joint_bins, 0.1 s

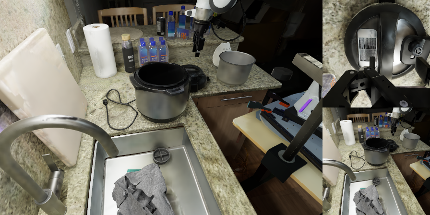R joints -10 17 40 -123 -10 139 -30, 288 -500 175, 5 -1 -100, 39 92 1, 60. Camera 852 241 555, -33 -69 -64, -90 43 -1

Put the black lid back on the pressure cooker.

132 134 126 132 121 127 134 182
